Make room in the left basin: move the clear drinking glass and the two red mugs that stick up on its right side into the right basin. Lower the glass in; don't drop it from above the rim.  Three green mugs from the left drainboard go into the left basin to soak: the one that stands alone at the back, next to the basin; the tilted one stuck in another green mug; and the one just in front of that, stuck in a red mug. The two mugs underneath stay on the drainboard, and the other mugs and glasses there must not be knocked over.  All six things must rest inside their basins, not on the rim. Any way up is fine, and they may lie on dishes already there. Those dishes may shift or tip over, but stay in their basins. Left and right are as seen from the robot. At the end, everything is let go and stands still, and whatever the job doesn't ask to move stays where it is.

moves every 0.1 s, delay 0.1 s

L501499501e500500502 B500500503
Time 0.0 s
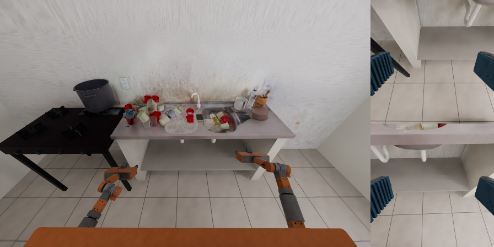C539 R603688389504563577600500496089e603656255 L402702375500565576600501499088e397659240 E500539

L500493506500499500500e502500507
L502486510499498499500e503500514
L504479514498498499500e504499520
L507473516497498499500e506499525
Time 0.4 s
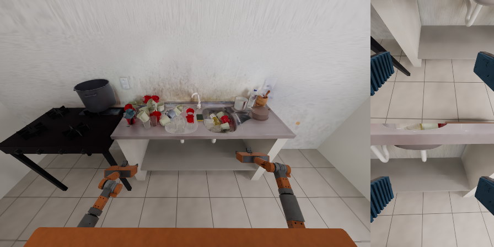C539 R603688389504563577600500496089e603656255 L403699376499567574600501500088e398659244 E500539

L509467517497498498500e507498530
L511461517497498498500e508496533
L512457516497499498500e509494537
L514452514496499498500e509492540
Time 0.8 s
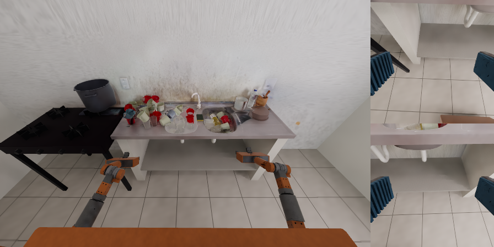C539 R603688389504563577600500496089e603656255 L408686381499572569600499503088e401657256 E500539

L515450510495499498500e510489542
L516447507496500498500e510487542
L515447502496500498500e510485541
L513448498496500499500e510483540
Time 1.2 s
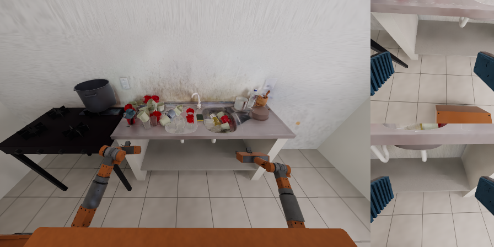C539 R603688389504563577600500496089e603656255 L415666383500578562600498503088e405652273 E500539

L513448495496501500500e510481540
L512450491496502500500e510480538
L510454489496502500500e509479534
L508458488497501500500e508480531
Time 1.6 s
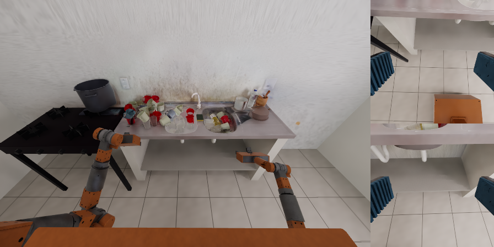C539 R603688389504563577600500496089e603656255 L420646378501584555600498501088e409645288 E500539

L506463487497501501500e508481527
L504469488498501501500e507483522
L503474491499501500500e505486517
L502482493499501500500e504489513
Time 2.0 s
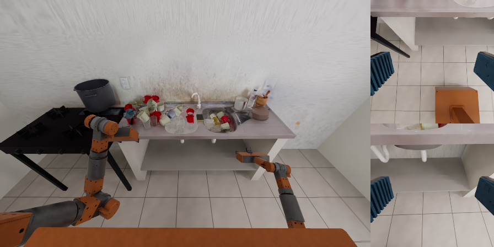C539 R603688389504563577600500496089e603656255 L422633372501586550600500499088e412638299 E500539

L501489497e503493508
L500495500e501497503
L499498501
L499499501
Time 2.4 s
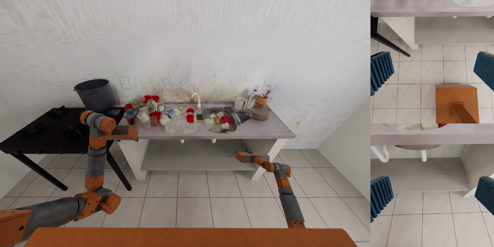C539 R603688389504563577600500496089e603656255 L423629370501587550600500498088e413635301 E500539

hold
L500499502
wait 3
R498499500e498500501
R492494500499499499500e494500503
R484488499498498499500e488500506
R477481498498497498500e481500508
R473475497497497497500e476499511
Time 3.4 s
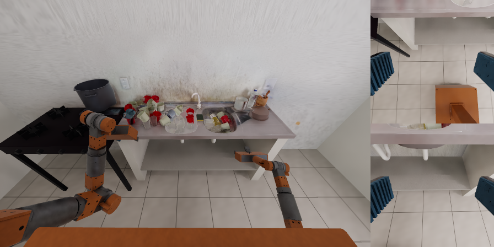C539 R599685388503565576600498498089e599656256 L423629370501587550600500498088e413635302 E500539

R470470494496497498500e471498513
R469465491496497498500e467496514
R470462487496498498500e465495514
R470459482495498498500e462492515
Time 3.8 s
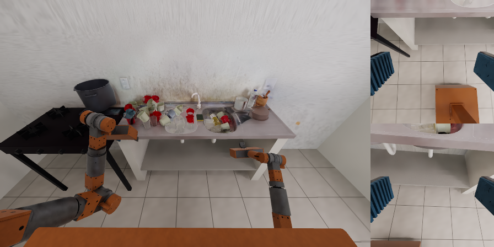C539 R587672385503570571600493502089e587655262 L423629370501587550600500498088e413635302 E500539

R473459477495499499500e461490515
R475460472494501500500e460489513
R476461467493501502500e459486513
R477463464494501504500e461485512
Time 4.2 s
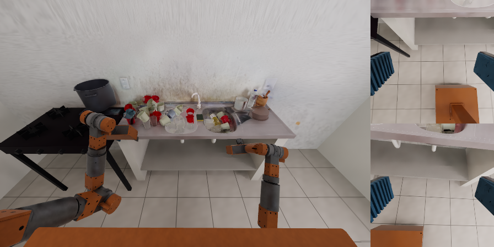C539 R576656373504577563600492503089e571651268 L423629370501587550600500498088e413635302 E500539

R478467462494502504500e463484509
R478471460493502505500e465483508
R478474461493502507500e468483507
R480478463494502507500e472484505
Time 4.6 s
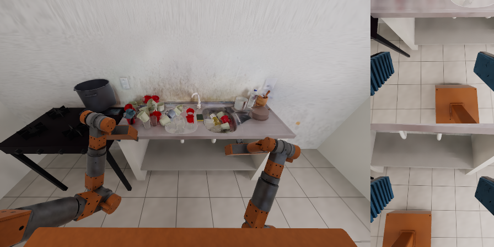C539 R567643356500584554600499500089e556644272 L423629370501587550600500498088e413635302 E500539

R482482467495501507500e476486503
R484486473496501506500e481489502
R488489480497501505500e486492501
R493494488499500503500e492495501
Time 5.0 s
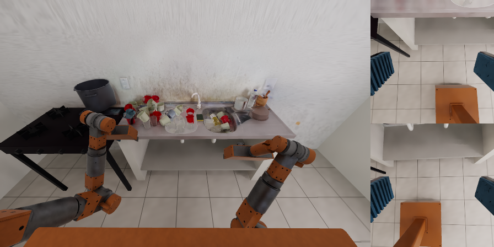C539 R560636343493588548600509498089e547639274 L423629370501587550600500498088e413635302 E500539

R497498496e497498500
hold
hold
hold
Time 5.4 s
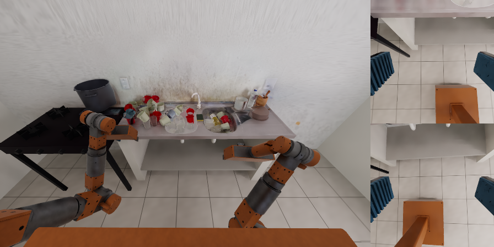C539 R559635341492588548599510498089e545638274 L423629370501587550600500498088e413635302 E500539

hold
B505500500
B510500500
B515501500
B518501500
B519501500
B519501500
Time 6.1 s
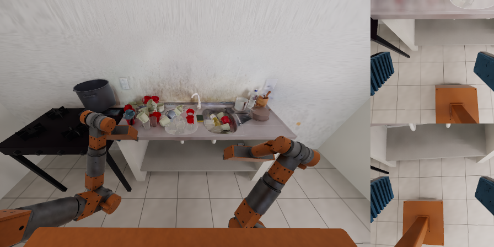C539 R557631342492588548599510498089e543634275 L421625370501587550600500498088e412631302 E500539

B519501500
B519502500
B519502500
B519502500
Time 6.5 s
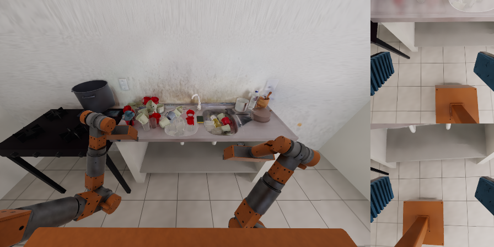C539 R557631345491588548599510500089e544634277 L420625371500587550600500500088e412632303 E500539

B519502500
B519502500
B519502500
B519502500
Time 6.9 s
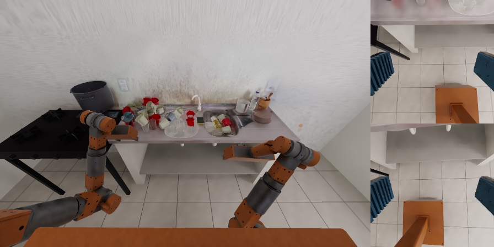C540 R558633345492588548599510498089e544636277 L421627373501587550600500498088e412633305 E500539

B519502500
B519502500
B519502500
B519502500
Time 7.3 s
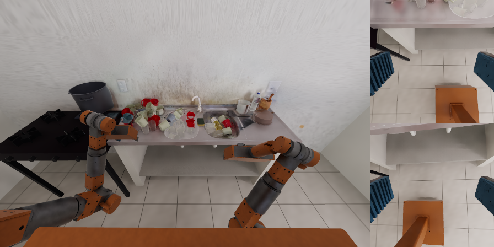C540 R558628343491588548599510499089e545632275 L422622370501587550600500499088e413629302 E500539

B519502500
B519502500
B519502499
B519502499
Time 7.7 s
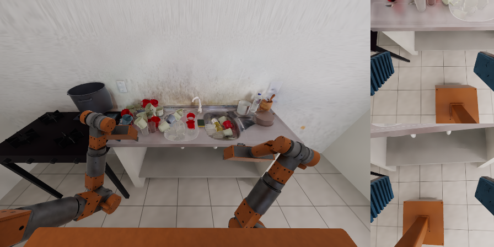C539 R560630342491588548599510499089e547633275 L423624370500587550600500499088e415631301 E500539

B519502500
B519502500
B519502500
B519502500
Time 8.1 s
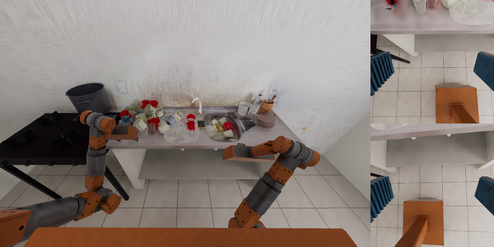C540 R555635338492588548599510498089e541638270 L419629366501587550600500498088e410635297 E500539

B519502500
B519502500
B519502500
B520501500
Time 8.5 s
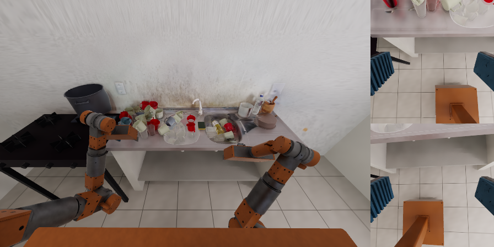C539 R557630342491588548599510499089e544633274 L421624369501587550600500499088e412631301 E500539

B520501500
B520501500
B519502500
B519502500
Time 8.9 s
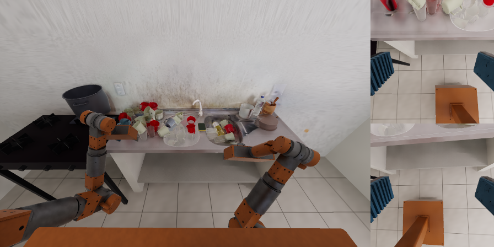C541 R563635340492588548599510498089e550638273 L427629368501587550600500499088e418635300 E500539

B519502500
B519502500
B519502500
B519502500
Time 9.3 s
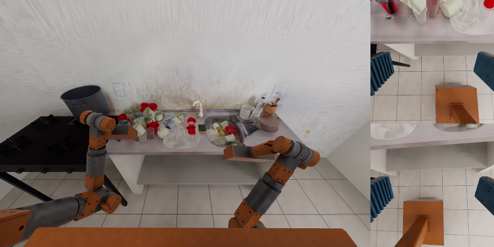C540 R558627342491588547599510500089e546630274 L422621367500587550600500500088e414628299 E500539

B519502500
B519502500
B519502499
B519502500
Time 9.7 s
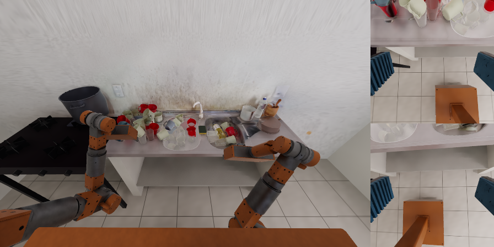C539 R559630344491588548599510499089e547633277 L423624372500587550600500499088e415631303 E500539

B519502500
B519502500
B519502500
B519502500
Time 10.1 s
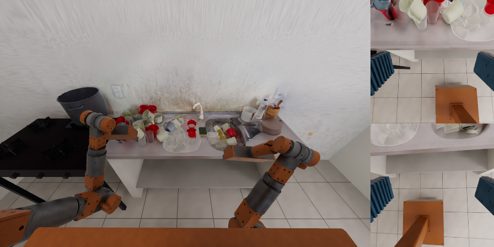C539 R559632343491588548599510499089e546635276 L422626370500587550600500499088e414632302 E500539

B519502500
B519502500
B519502500
B519502500
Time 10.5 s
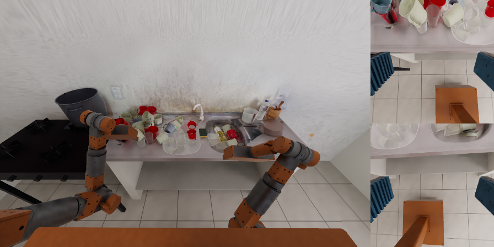C540 R556631342492588548599510498089e542635275 L420625371501587550600500498088e411632302 E500539

B519502500
B519502500
B519502500
B519502500
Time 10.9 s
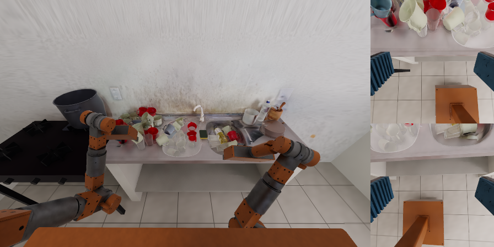C539 R556630347492588548599510497089e542633280 L421624377501587550600500497088e411630309 E500539

B519501500
B519501500
B519502500
B519502500
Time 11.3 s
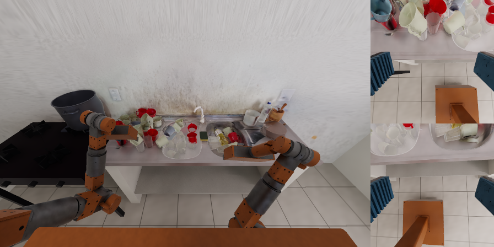C540 R554633340491588548599510499089e541636273 L418627367501587550600500499088e409633299 E500539

B519502500
B519502500
B519502500
B519502500
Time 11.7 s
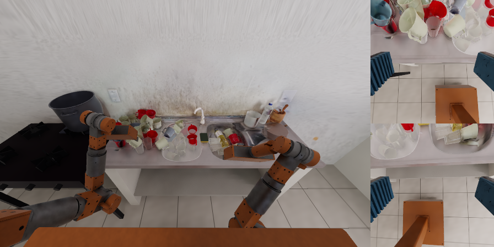C539 R558632341491588548599510499089e545635274 L421626368500587550600500499088e413633299 E500539

B519502500
B520502500
B520502500
B520502500
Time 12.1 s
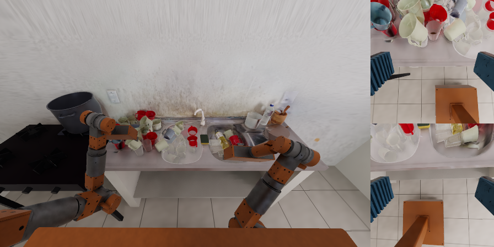C539 R558632343491588548599510499089e545635275 L421626369500587550600500499088e413632301 E500539

B519502500
B519502499
B519502500
B519502500
